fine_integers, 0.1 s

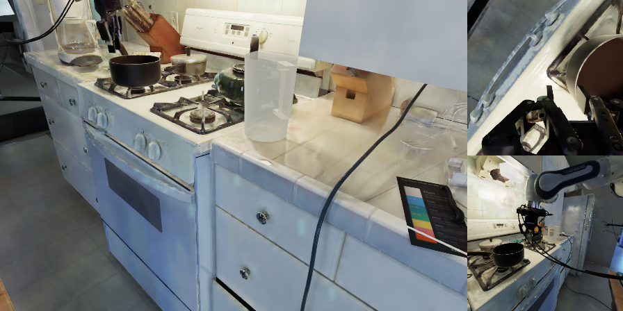R 631 261 170, 3 6 -100, 77 63 6, 38. Camera 138 -766 362, 63 61 -48, 70 -71 2
63069,26112,16968,13440,28327,1083,3765

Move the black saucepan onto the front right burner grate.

65690,27350,16475,14187,27940,558,3810
